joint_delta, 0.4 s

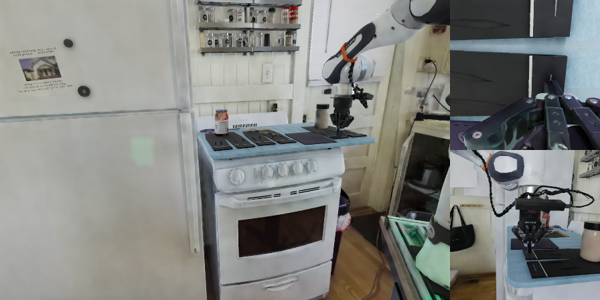R joints -28 5 -36 -118 3 121 -101, 503 249 68, 0 -1 -100, -82 -57 1, 1. Camera -641 331 311, 88 37 -28, 38 -92 -4

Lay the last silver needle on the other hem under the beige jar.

R500500500500500500500515
